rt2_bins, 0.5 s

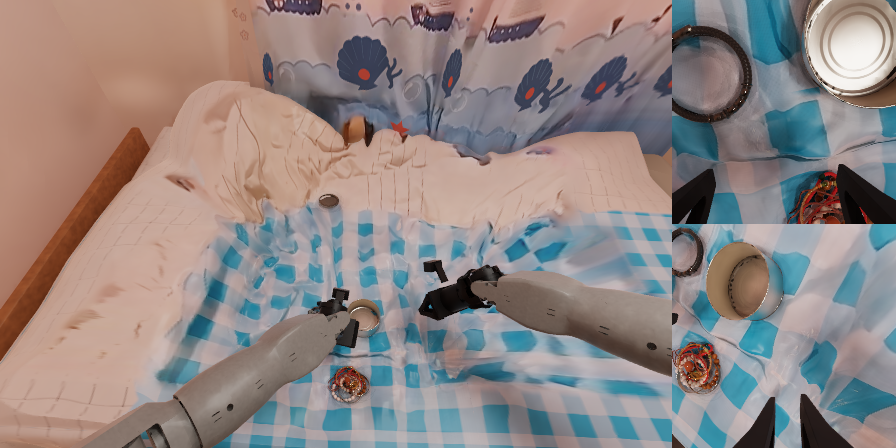R 532 -170 175, 14 45 -88, 42 -83 -36, 15. L 498 64 96, 22 -3 -98, -21 -98 -2, 76. Base. Camera 158 61 981, 63 0 -77, 0 -100 0

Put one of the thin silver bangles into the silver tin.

0 128 128 128 128 128 128 213 37 62 121 116 173 113 92 128 128 128
